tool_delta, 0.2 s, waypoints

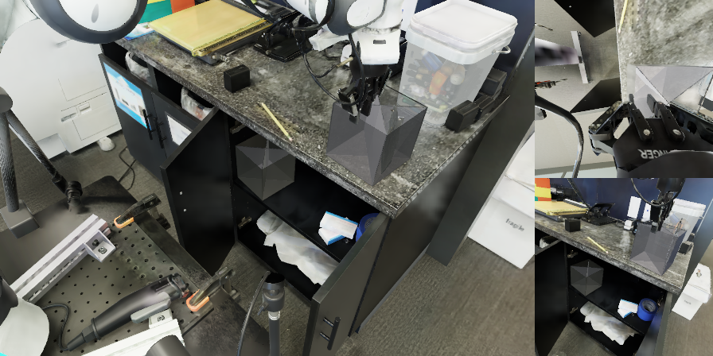R 202 517 703, 4 100 5, 74 -6 67, 31. Camera 1055, 0 71 70, 100 0 0

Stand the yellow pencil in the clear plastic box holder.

R531493462503500508499
